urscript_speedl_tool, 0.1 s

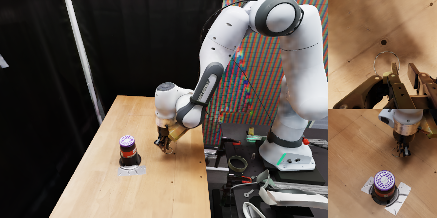R 8 695 643, 0 100 0, -65 0 -76, 22. Camera 730, 0 58 81, 100 0 0

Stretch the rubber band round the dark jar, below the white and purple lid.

speedl(in_tool([-0.001, 0.001, 0.025, 0.00, 0.00, 0.00]), a=5)
rq_move(191)
